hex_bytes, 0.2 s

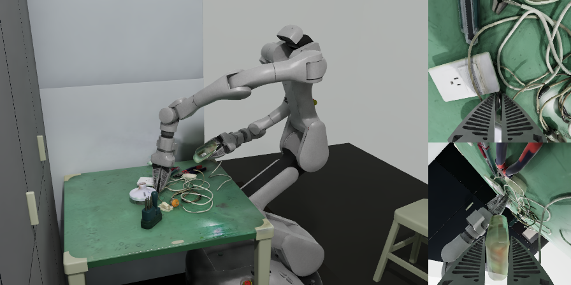R -33 742 1906, -65 2 -76, 54 71 -45, 49. L -243 859 1756, -17 98 -14, 92 11 -38, 10. Camera 877, 0 34 94, 100 0 0

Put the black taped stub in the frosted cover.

800800800800800800AD07FD7F07F9800800800F53
